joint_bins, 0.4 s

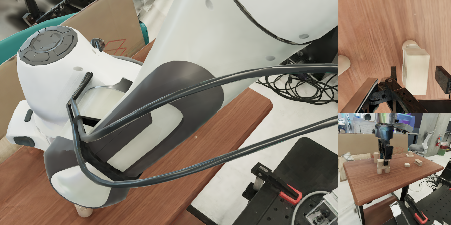R joints 7 22 9 -124 -8 147 -59, 542 160 69, 0 0 -100, -99 17 0, 60. Camera 199 333 749, 41 -45 -79, -74 -67 0

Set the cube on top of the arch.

124 115 131 128 132 115 124 172
